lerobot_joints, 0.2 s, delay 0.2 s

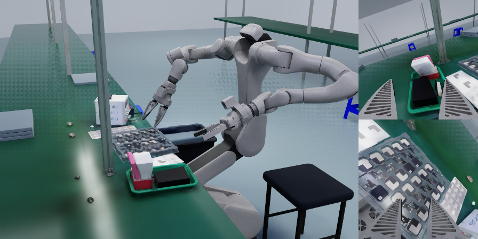R joints -55 -74 -30 -143 109 -78 -54, 448 -234 100, 53 2 -85, 65 -65 39, 67. L joints 167 44 -24 -166 -26 19 34, 368 265 197, 94 1 -34, -9 -95 -29, 119. Camera 958 1625 811, -32 -88 -34, -94 34 0
{"right_j1.pos": -55.1, "right_j2.pos": -74.5, "right_j3.pos": -30.3, "right_j4.pos": -143.0, "right_j5.pos": 108.9, "right_j6.pos": -78.4, "right_j7.pos": -53.6, "right_grip.pos": 56, "left_j1.pos": 167.0, "left_j2.pos": 43.7, "left_j3.pos": -23.6, "left_j4.pos": -165.6, "left_j5.pos": -26.1, "left_j6.pos": 18.8, "left_j7.pos": 34.3, "left_grip.pos": 99}

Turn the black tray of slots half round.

{"right_j1.pos": 0.4, "right_j2.pos": -69.8, "right_j3.pos": -87.4, "right_j4.pos": -134.9, "right_j5.pos": 77.1, "right_j6.pos": -79.4, "right_j7.pos": -11.6, "right_grip.pos": 55, "left_j1.pos": 167.0, "left_j2.pos": 43.7, "left_j3.pos": -23.6, "left_j4.pos": -165.6, "left_j5.pos": -26.1, "left_j6.pos": 18.8, "left_j7.pos": 34.3, "left_grip.pos": 99}
